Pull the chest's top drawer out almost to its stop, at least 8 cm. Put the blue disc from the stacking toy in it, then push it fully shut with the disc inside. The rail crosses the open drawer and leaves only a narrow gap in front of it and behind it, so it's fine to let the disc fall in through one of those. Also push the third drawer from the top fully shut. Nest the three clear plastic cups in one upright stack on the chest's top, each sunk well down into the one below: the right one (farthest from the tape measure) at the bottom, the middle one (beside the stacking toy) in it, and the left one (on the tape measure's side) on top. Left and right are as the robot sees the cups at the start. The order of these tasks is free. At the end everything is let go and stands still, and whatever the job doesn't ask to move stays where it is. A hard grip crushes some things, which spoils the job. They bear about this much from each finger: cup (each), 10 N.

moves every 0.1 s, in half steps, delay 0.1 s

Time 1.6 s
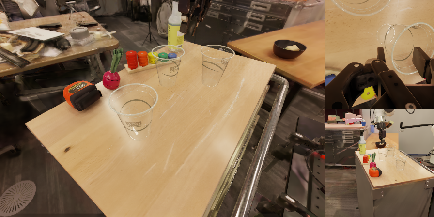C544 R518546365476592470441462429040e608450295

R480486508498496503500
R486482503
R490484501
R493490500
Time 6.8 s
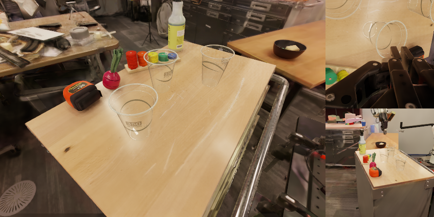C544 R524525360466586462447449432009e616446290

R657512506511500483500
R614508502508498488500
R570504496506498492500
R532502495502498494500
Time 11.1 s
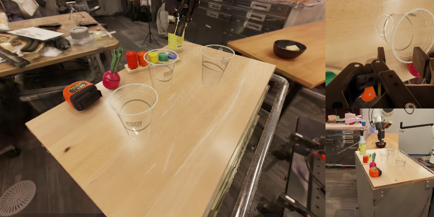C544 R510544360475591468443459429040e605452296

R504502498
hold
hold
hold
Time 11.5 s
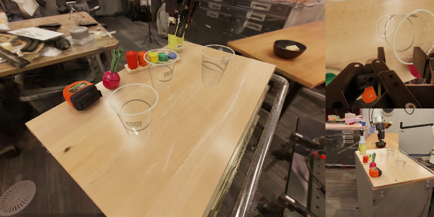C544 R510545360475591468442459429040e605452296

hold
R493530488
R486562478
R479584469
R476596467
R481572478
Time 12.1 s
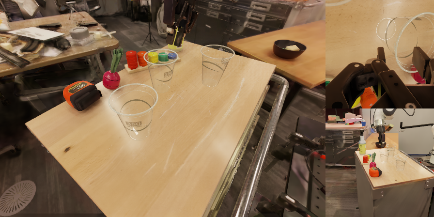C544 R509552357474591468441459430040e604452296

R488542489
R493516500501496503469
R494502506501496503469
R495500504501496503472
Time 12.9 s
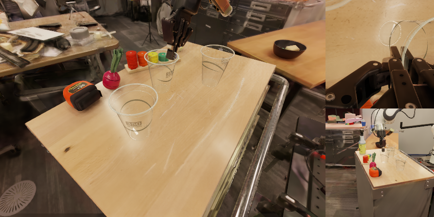C544 R507559355474591468442459429008e602454297

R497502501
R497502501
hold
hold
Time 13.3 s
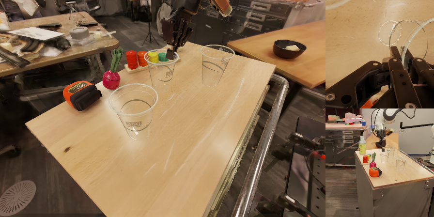C544 R507559355474591469443459429008e602454297

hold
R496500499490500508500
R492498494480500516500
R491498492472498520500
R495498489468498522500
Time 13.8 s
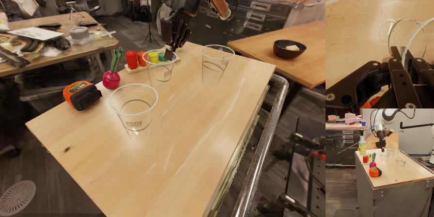C544 R506560354471589466444455431008e602454297

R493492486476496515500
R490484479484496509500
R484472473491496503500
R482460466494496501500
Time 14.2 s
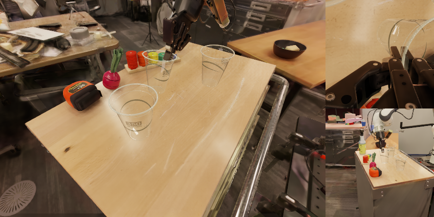C544 R505560354463582457448443436008e601456301

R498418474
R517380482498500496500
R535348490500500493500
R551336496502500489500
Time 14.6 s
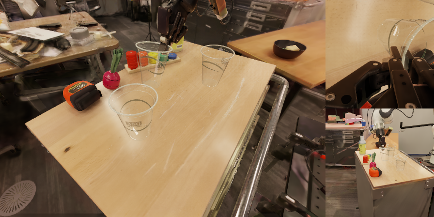C544 R502551352462581455451441436008e603454299

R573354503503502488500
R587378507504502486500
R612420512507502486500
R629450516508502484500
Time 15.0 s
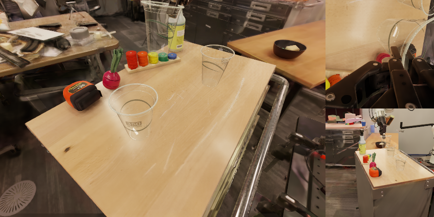C544 R507531353463583458450444434008e609450294

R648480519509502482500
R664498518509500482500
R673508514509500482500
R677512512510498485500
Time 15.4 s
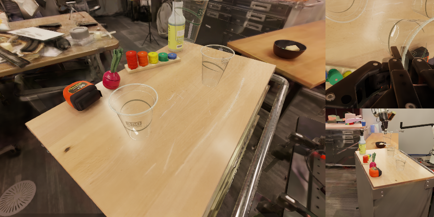C544 R527525361468588464445452432008e617446290

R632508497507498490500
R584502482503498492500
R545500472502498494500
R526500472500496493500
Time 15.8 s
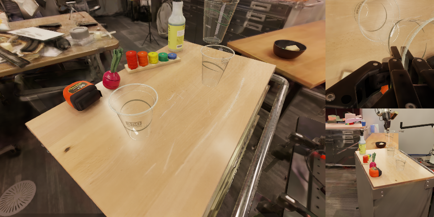C544 R543526365470590467443456430008e623444286

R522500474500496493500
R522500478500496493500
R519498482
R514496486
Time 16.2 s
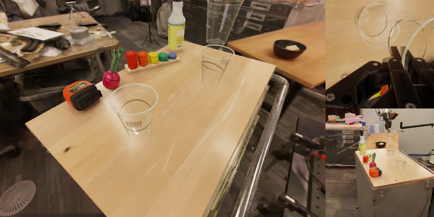C544 R544527363473590467444457429008e624444285

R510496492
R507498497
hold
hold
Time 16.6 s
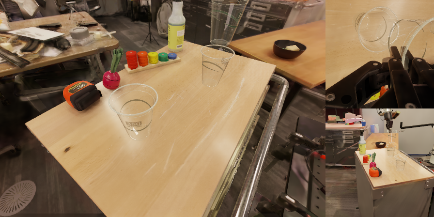C544 R546526361474591467444458429008e625443283

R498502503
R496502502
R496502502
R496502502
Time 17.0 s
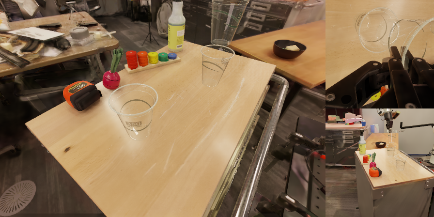C544 R546526361474591467443458429008e625443283

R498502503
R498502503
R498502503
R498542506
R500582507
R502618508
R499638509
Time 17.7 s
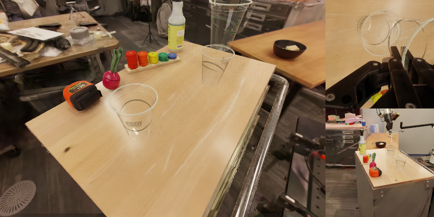C544 R547529361475591466442458430008e625443284

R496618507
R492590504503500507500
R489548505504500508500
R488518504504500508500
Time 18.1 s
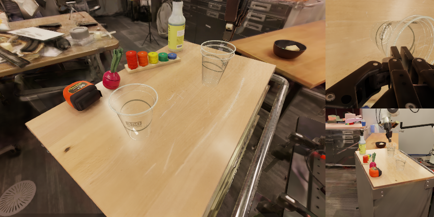C544 R548549362477591466441459430008e621445288

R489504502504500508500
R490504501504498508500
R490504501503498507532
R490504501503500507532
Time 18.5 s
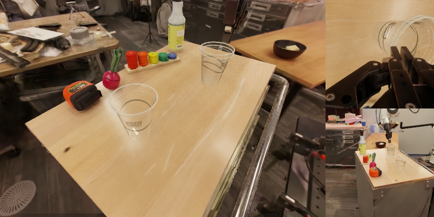C544 R548550362476591466442459430010e620445289

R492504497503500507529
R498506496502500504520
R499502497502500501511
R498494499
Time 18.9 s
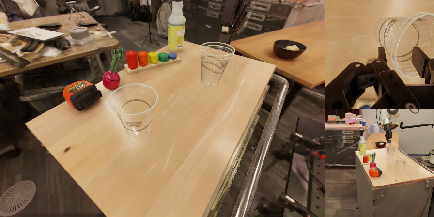C544 R547552362474591467443458430039e620445289

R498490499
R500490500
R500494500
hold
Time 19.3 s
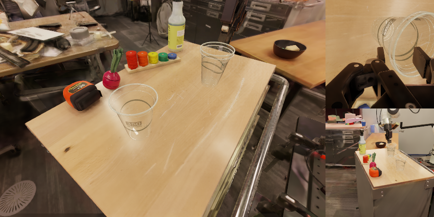C544 R546551362474591468443458429041e621445288

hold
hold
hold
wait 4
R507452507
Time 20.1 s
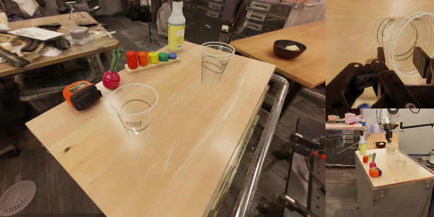C544 R546551362474591468443458429041e621445288

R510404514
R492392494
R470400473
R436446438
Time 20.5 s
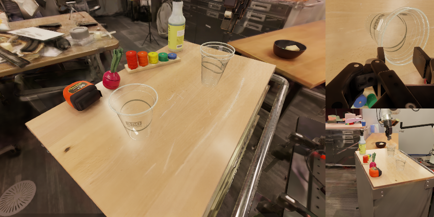C544 R546541362472590468442457430041e623444286

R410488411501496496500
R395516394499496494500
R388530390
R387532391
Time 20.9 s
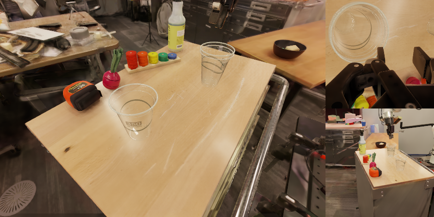C544 R532537349474591467443458429041e623443282

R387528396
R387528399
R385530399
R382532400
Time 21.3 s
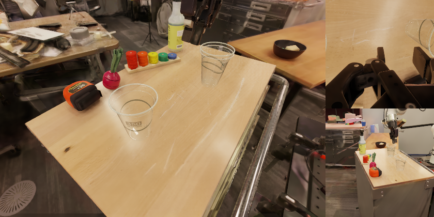C544 R515540331475591468443459429041e620443279

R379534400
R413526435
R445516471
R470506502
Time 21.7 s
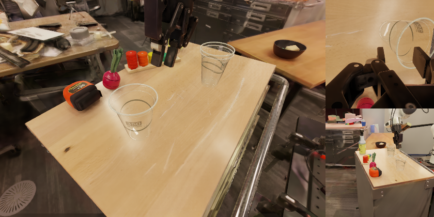C544 R501544315475591468443460429041e615444279

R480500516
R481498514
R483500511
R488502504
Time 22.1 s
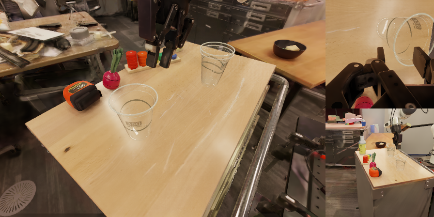C544 R499544316474591468442459429041e614445280

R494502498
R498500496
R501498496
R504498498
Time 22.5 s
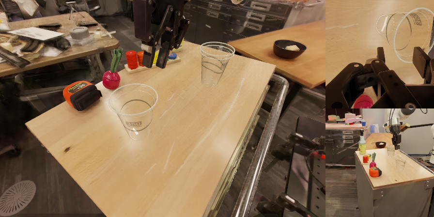C544 R497545317474591468442459430041e612445281

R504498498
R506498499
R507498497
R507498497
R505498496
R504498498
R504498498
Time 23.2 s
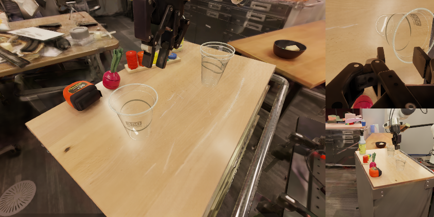C544 R497545316474591468442459430041e612445281

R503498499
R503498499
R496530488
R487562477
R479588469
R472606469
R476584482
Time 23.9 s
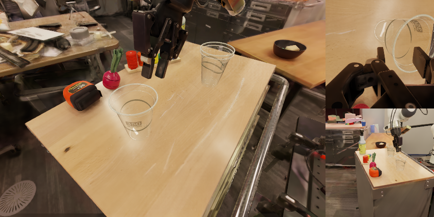C544 R497551313475591466443458429041e610446281

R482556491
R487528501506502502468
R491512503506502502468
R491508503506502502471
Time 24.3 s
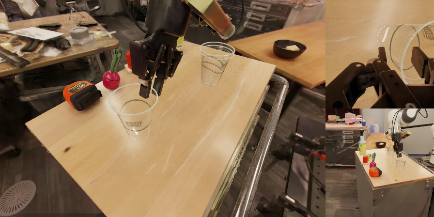C544 R495558311476591466443458429033e606448283

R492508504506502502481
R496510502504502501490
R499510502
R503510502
